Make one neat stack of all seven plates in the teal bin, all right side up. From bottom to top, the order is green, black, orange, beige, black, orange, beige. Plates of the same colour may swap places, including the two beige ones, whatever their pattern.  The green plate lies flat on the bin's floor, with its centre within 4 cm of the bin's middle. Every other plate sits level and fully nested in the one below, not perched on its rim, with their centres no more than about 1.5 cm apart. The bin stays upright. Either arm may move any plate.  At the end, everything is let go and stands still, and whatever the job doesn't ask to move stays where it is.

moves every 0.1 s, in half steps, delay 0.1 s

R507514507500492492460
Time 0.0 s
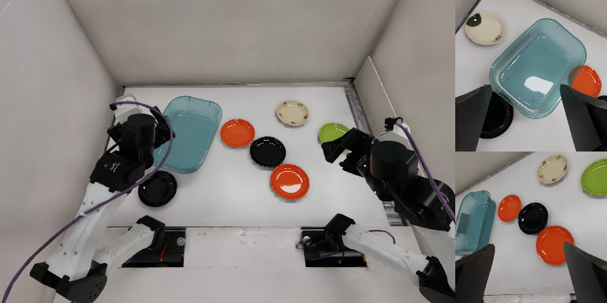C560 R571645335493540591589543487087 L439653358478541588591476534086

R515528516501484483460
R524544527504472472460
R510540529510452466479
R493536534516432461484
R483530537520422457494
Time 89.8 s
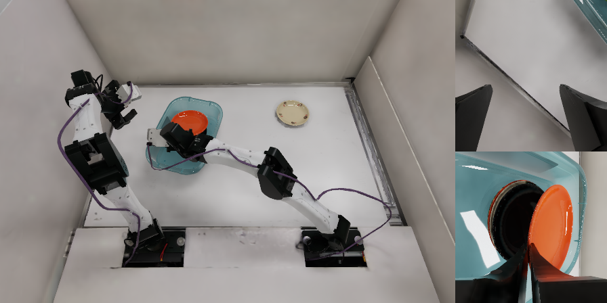C560 R452702387458558569514429569004 L398686404529576559553539424085

R506502503
R503498503
R503498503
R503498503
R503498503
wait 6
R494518500
R486538499
R479556500500498500508
R473576500
R475566499499500501514
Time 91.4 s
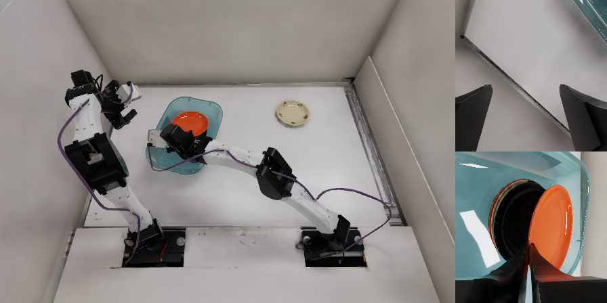C560 R452706387459559570514429569004 L398686404529576559553539424085

R479542498497500503500
R482514495498500507500
R479496495498500510493
R480496493498500510493
R480498493497498508495
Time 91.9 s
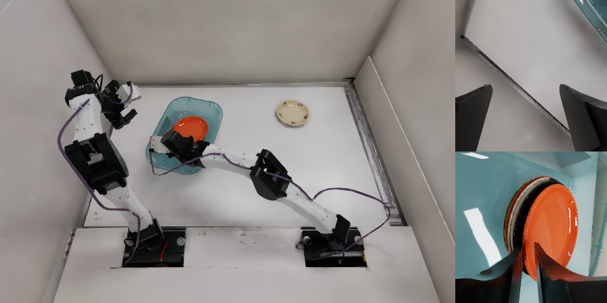C560 R451715387461561569513430570013 L398686404529576559553539424085

R483498494497498508507
R483496494498498507507
R483494491498498507516
R485490489500498506511
R482486484500498506514
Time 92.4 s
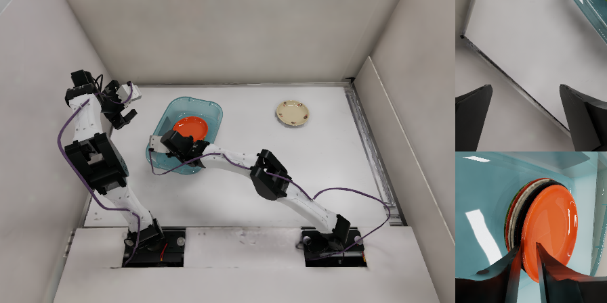C560 R451714387460561568514430570023 L398686404529576559553539424085

R483486475497498503507
R483476472496498504505
R482470465494496503500
R490452466497496503495
R499434466497496503495
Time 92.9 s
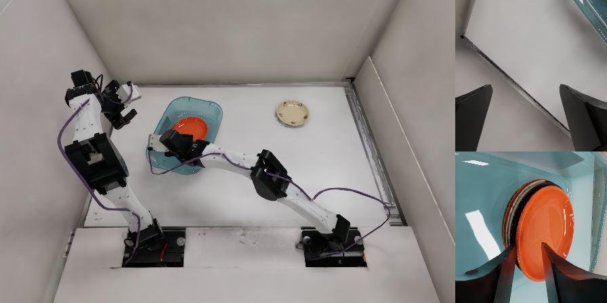C560 R451713386460561568514430570032 L398686404529576559553539424085

R530406470
R555376474500498506500
R576372482500498508500
R579380498501498513500
R580412508499498511500
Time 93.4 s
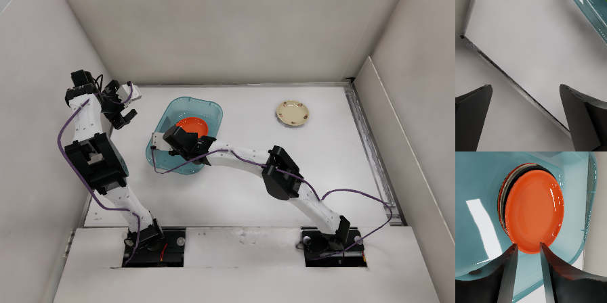C560 R459701382460563567513431572029 L398686404529576559553539424085

R560452513500498506500
R558470510
R559472508499494501500
R571466503497492503500
R556452505501494507500
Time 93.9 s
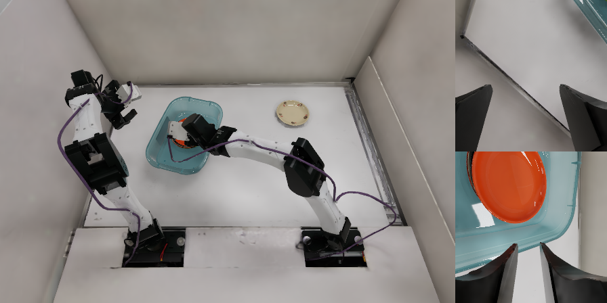C560 R475695385462565566514434573029 L398686404529576559553539424085

R560446513504496510500
R562452511502494509500
R572466508500492506500
R555472504501492504500
R558470507501492504500
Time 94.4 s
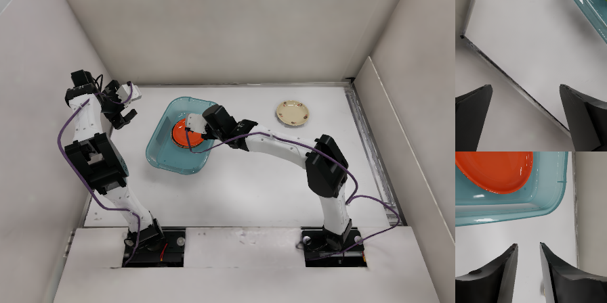C560 R489690388462564567518434573029 L398686404529576559553539424085

R560472510501492504500
R573476509501492504500
R556478505501492504500
R559480508501492504500
R559484508501490504500
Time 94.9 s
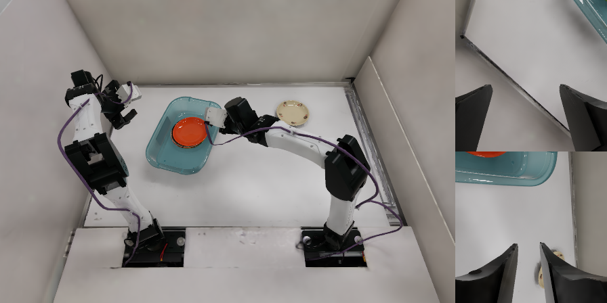C560 R504687392462564567519435574029 L398686404529576559553539424085

R569494505498490504500
R557492503500490503500
R556494508501492504500
R555500507503490506500
R565512506501488504500
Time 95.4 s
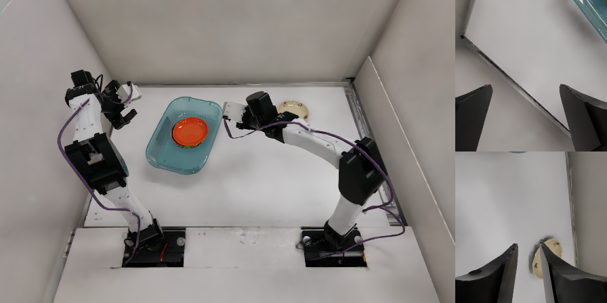C560 R519687394463565566521436574029 L398686404529576559553539424085

R552508504501490504500
R552508510501490504500
R546510509503488506500
R555522507501488504500
R545518505503488503500
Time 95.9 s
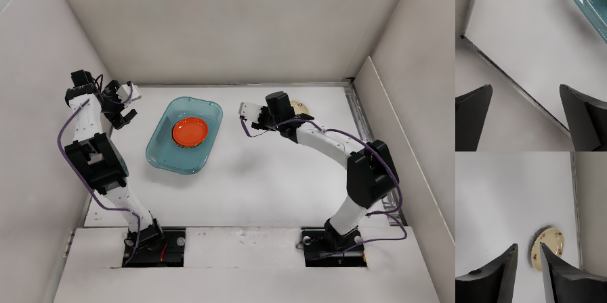C560 R533692397462566565521438576029 L398686404529576559553539424085

R546518506503488503500
R543520509504488504500
R552528510503488506500
R542522508504490504500
R541524509504488504500
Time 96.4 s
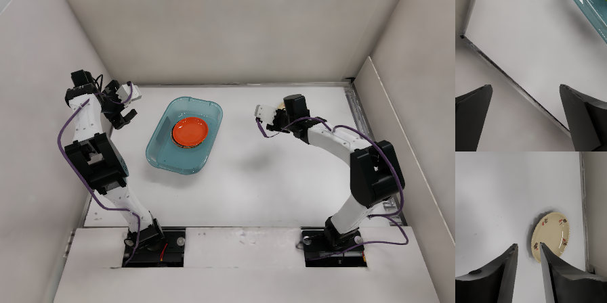C560 R547699399463567564523440576029 L398686404529576559553539424085

R538530512504486504500
R547540514503486506500
R541538512501488504500
R529548514500488503500
R513556515497486503500
